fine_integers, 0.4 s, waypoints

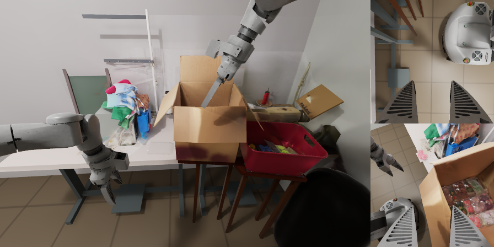R 611 -80 416, 12 38 -92, 93 -38 -4, 85. L 437 307 77, 1 -6 -100, -100 -5 -1, 85. Base. Camera 49 28 662, 84 -3 -54, -3 -100 1
61080,-7962,41624,-23657,-15769,-4600,8549,43724,30668,7711,22542,-21421,745,8530,0,0,0

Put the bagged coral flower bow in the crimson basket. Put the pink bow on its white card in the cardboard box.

61081,-7967,41621,-23660,-15775,-4590,8493,43720,30650,7733,22558,-21383,728,8461,2021,109,121
